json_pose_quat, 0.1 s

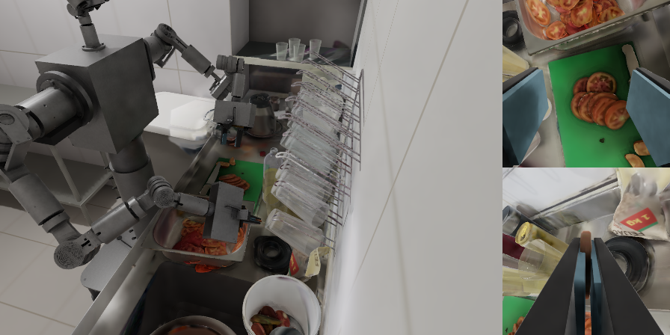R 574 -220 213, 68 45 -58, 11 -85 -52, 2. L 398 93 253, 0 -53 -85, -97 19 -12, 54. Camera 726 -793 888, -21 75 -63, 96 27 0
{"right": {"position": [0.574, -0.220, 0.213], "rotation": [0.273, -0.888, 0.052, -0.368], "gripper": 0.002}, "left": {"position": [0.398, 0.093, 0.253], "rotation": [0.170, 0.597, -0.753, 0.216], "gripper": 0.054}}

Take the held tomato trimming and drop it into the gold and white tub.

{"right": {"position": [0.606, -0.331, 0.234], "rotation": [0.180, -0.883, 0.058, -0.429], "gripper": 0.000}}
